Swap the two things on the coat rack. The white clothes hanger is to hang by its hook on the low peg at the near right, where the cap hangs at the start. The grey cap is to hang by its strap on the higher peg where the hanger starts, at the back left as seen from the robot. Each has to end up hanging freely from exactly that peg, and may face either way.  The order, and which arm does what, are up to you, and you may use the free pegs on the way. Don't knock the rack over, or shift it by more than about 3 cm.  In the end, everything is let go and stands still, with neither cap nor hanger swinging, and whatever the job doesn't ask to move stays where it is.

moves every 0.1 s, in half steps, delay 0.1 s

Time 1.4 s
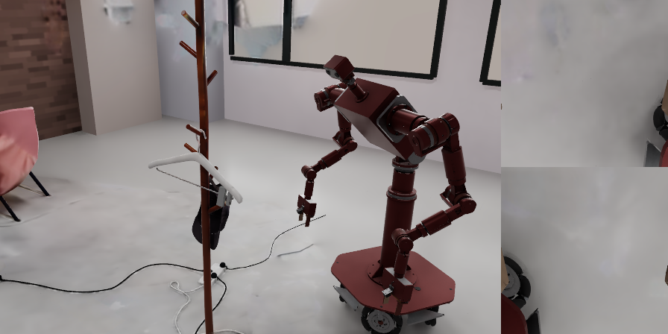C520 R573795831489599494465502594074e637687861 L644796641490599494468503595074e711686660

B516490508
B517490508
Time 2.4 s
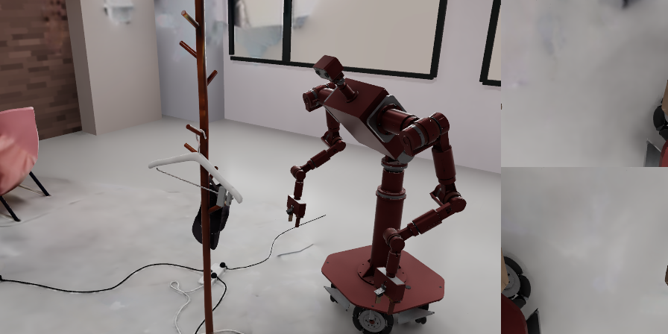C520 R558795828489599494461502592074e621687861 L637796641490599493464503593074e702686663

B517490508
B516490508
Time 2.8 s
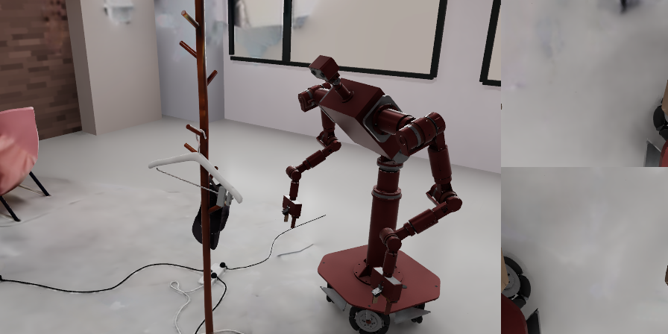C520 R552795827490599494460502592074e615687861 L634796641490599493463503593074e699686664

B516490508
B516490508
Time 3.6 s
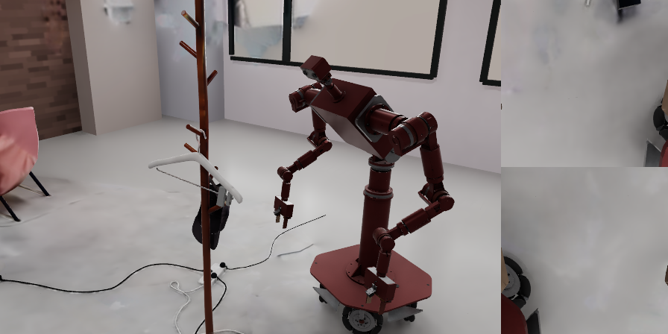C520 R541795825490599493457502590074e602687861 L628796641490599493460503592074e692686667

B516490508
B516490508
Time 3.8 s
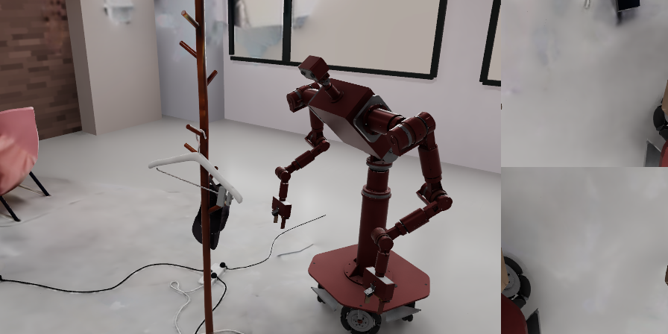C520 R538795824490599493457502590074e599687860 L626796641490599493459503591074e691686667

B517490508
B517490508
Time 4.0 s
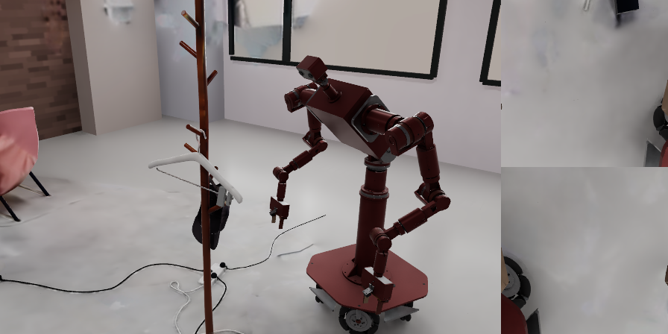C520 R535795824490599493456502590074e596687860 L625796641491599493459503591074e689686668

B517490508
B516490507
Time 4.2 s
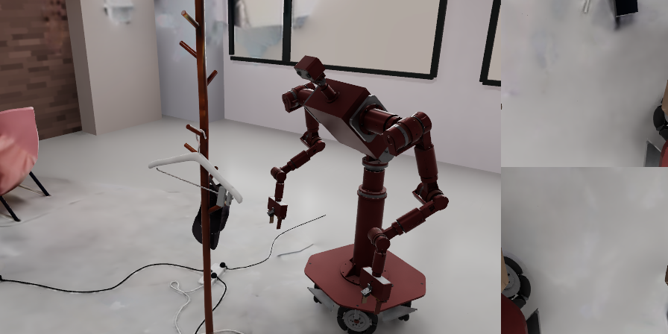C520 R531795823490599493455502589074e591687860 L623796641491599493458503591074e687686668

B516490508
B516490508
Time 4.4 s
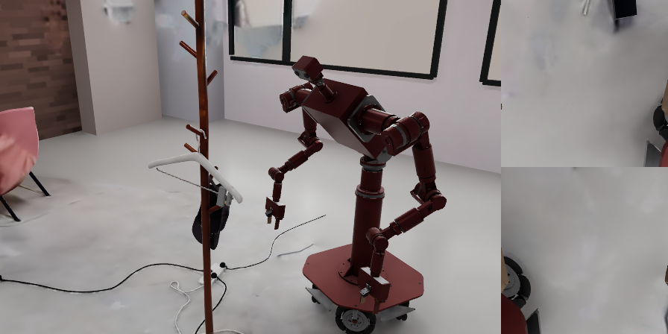C520 R528795822490599493455502589074e588687860 L621796641491599492457503590074e685686669

B516490508
B516490508
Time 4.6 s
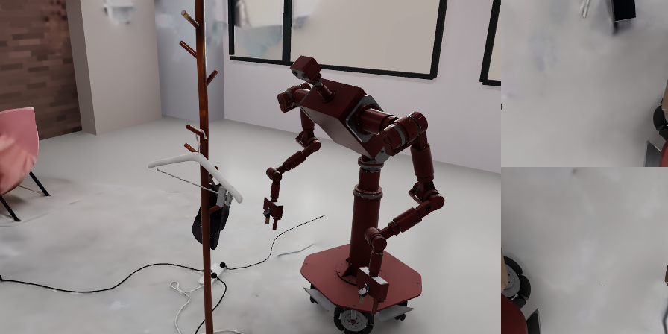C520 R525795821490599493454502589074e585687859 L620796641491599492456503590074e683686669

B516490507
B516490508
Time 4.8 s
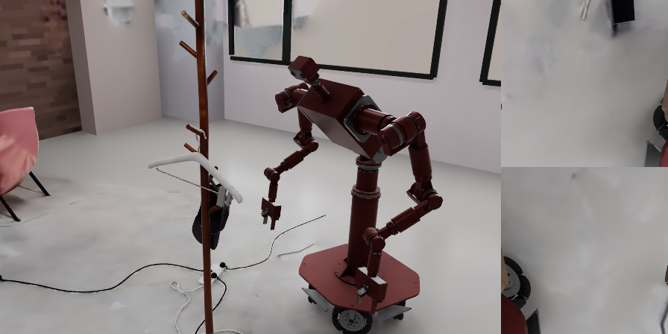C520 R523795821490599493453502588074e583687859 L618796641491599492456503590074e682686669

B516490508
B517490508
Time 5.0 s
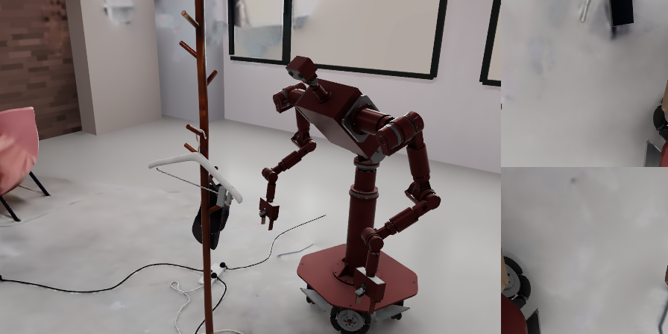C520 R519795820490599493453502588074e579687859 L616796641491599492455503589074e680686670

B517490508
B517490508
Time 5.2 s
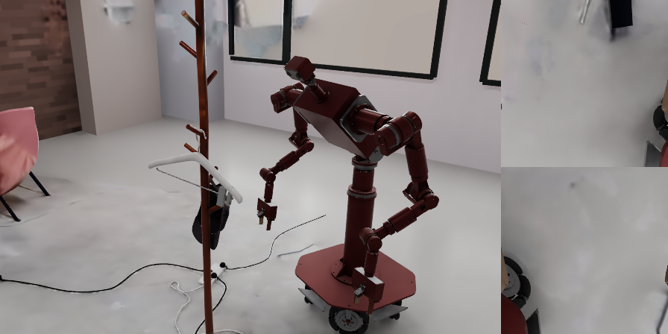C520 R517795819490599493452502588074e576687858 L615796641491599492455503589074e678686670

B516490508
B516490508
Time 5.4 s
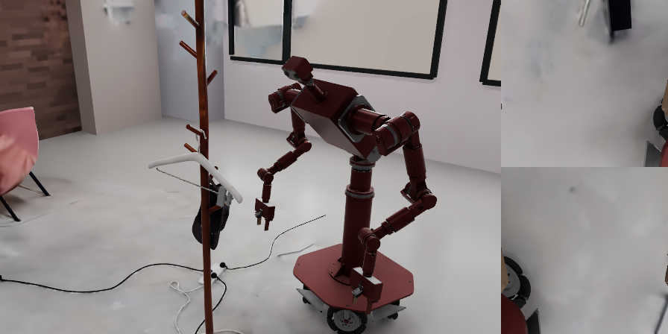C520 R514795818490599493451502587074e573687858 L614796641491599492454503589074e677686671

B516490507
B516490507
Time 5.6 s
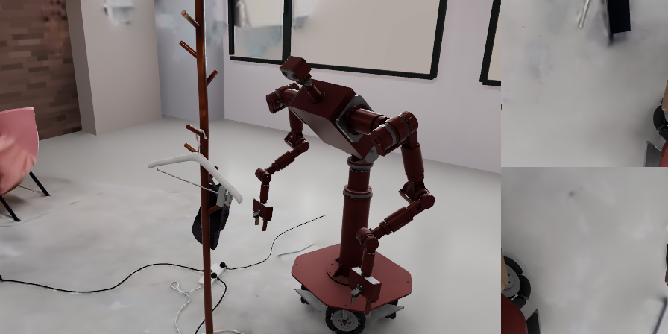C520 R511795817490599493451502587074e570687858 L612796641491599492453503588074e675686671

B516490508
B516490508
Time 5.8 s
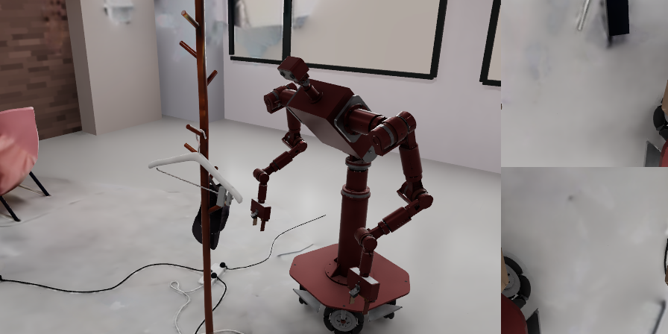C520 R508795816490599493450502587074e566687857 L610796641491599492452503588074e673686671

B516490508
B516490508
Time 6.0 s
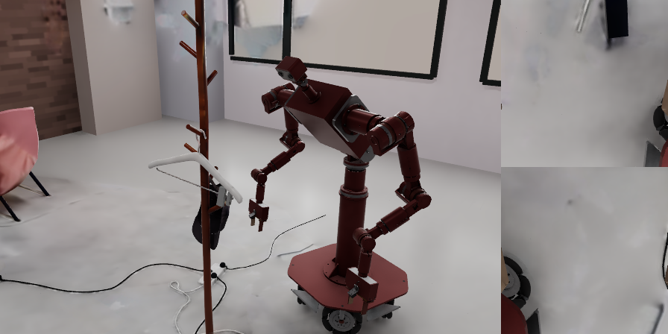C520 R506795816490599493449502586074e564687857 L609796641491599492452503588074e671686672

B517490508
B517490508
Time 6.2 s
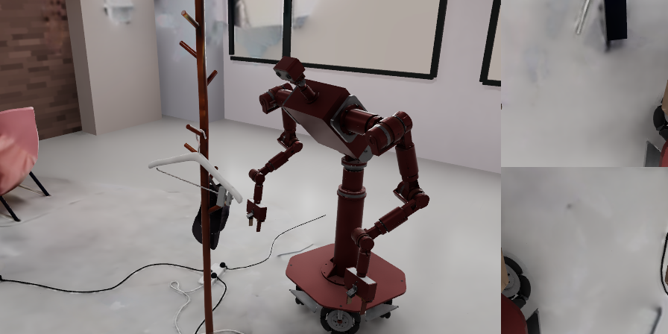C520 R503795815490599492449502586074e560687856 L608796641491599492451503587074e670686672

B517490508
B516490508
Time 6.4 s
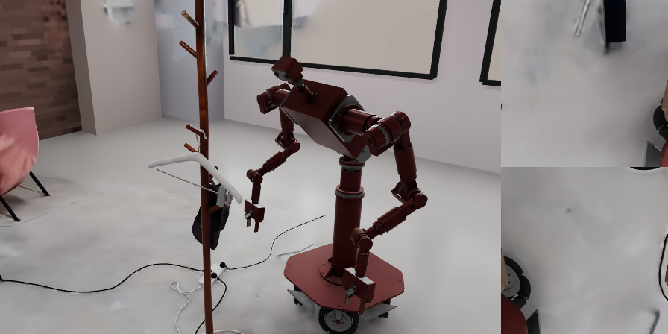C520 R500795814491599492448502585074e557687856 L606796640491599492451503587074e668686672

B516490508
B516490507
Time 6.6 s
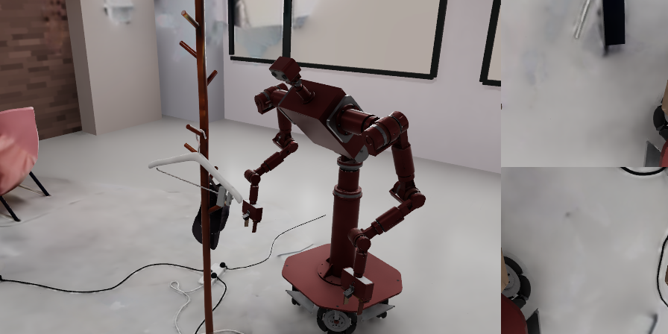C520 R497795813491599492447502585074e554687855 L604796640491599492450503587074e666686673

B516490507
B516490508
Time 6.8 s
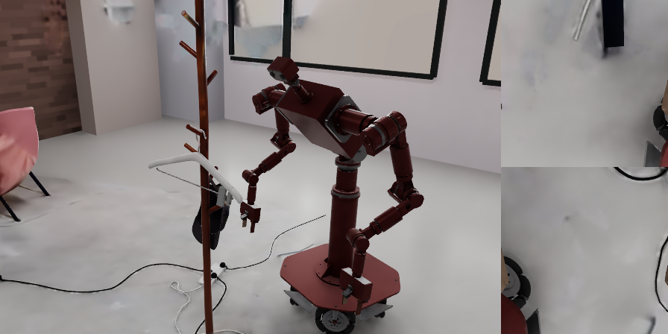C520 R494795811491599492447502585074e550687854 L602796640491599492449503586074e664686673

B516490508
B516490508
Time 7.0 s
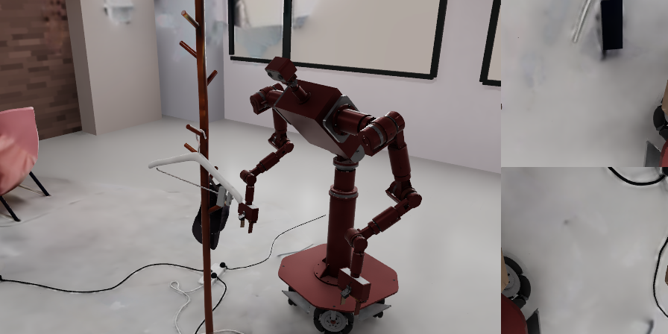C520 R491795811491599492446502584074e548687854 L601796640491599492449503586074e662686673

B516489508
B516489508
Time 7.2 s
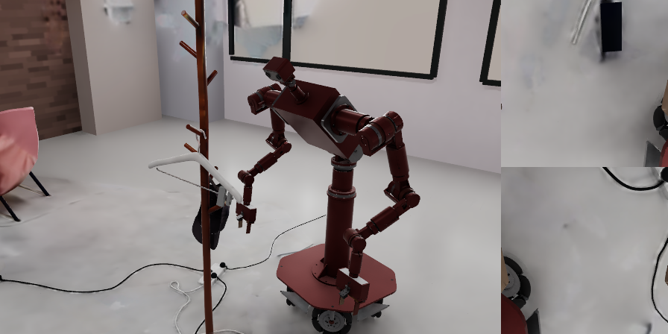C520 R489795810491599492445502584074e544687853 L600796640491599492448503585074e661686673

B516489508
B517490508
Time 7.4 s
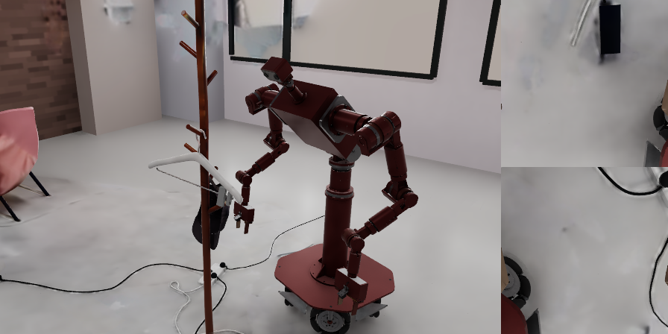C520 R485795808491599492445502583074e540687853 L598796640492599491447503585074e658686674

B517490508
B517490507
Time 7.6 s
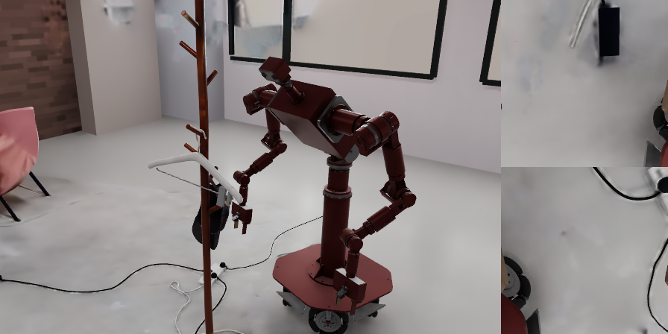C520 R482795807491599492444502583074e537687852 L596796639492599491446503584074e656686674

B516490507
B516490508
